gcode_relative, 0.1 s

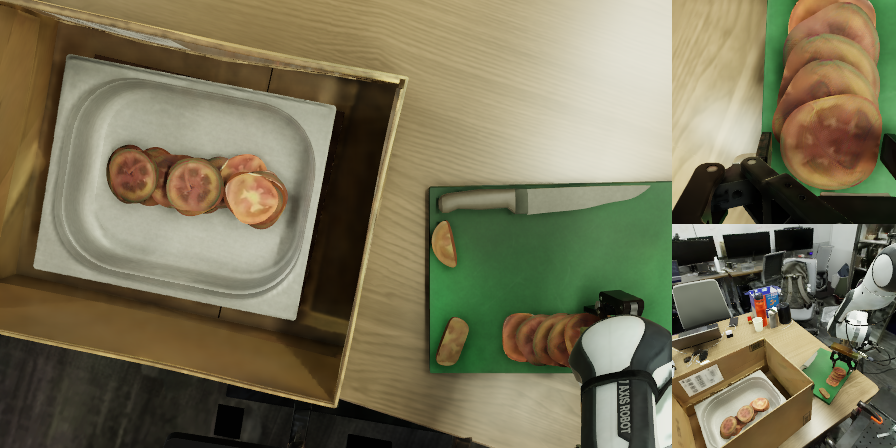R 415 -213 32, -6 31 -95, 98 20 0, 76. Camera 670 83 1256, -13 4 -99, 15 -99 -6

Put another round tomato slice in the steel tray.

G91 G1 X0.2 Y0.8 Z0.4 A0.1 B-0.1 C0.0 S69.9
